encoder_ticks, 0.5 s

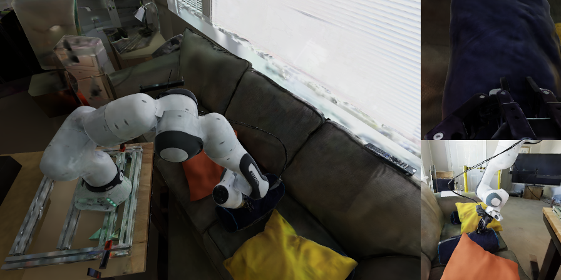R joints -8 61 5 -100 126 164 22, 595 -34 332, 47 23 -85, 48 -88 3, 25. Camera 363 -429 1353, 6 62 -78, 99 -10 0
1960,2743,2106,907,3478,3920,2300,25

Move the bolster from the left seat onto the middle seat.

1963,2786,2111,948,3459,3934,2319,0
